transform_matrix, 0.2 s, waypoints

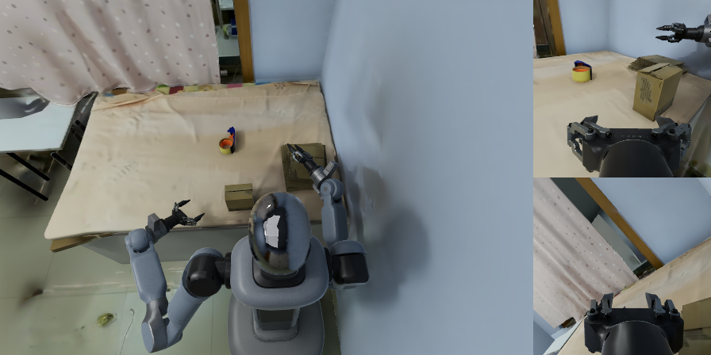R 608 -116 219, 86 50 -7, 34 -66 -67, 58. L 369 343 103, 64 -66 -40, -70 -71 6, 103. Camera -165 28 1300, 49 -1 -87, -5 -100 -1
right matrix: 0.380 0.336 0.862 0.608 -0.553 -0.664 0.503 -0.116 0.741 -0.668 -0.067 0.219; gripper: 0.058
left matrix: 0.323 -0.700 0.636 0.369 -0.243 -0.711 -0.660 0.343 0.915 0.058 -0.400 0.103; gripper: 0.103

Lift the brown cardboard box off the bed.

right matrix: 0.379 0.337 0.862 0.608 -0.552 -0.665 0.503 -0.116 0.742 -0.667 -0.066 0.219
left matrix: 0.279 -0.755 0.593 0.382 -0.222 -0.652 -0.725 0.323 0.934 0.070 -0.349 0.100
